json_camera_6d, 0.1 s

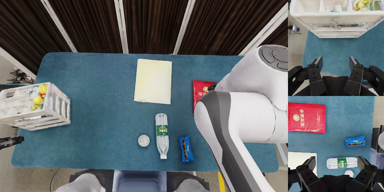R 240 56 570, 2 38 93, -3 93 -37, 85. L -503 170 590, -5 10 99, 98 -17 7, 55. Camera 856, 1 -36 -93
{"right": {"position": [0.240, 0.056, 0.570], "rotation": [0.999, 0.022, -0.028, -0.031, 0.927, -0.375], "gripper": 0.085}, "left": {"position": [-0.503, 0.170, 0.590], "rotation": [-0.173, -0.981, 0.091, 0.983, -0.167, 0.069], "gripper": 0.055}}

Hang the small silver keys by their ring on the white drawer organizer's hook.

{"done": true}
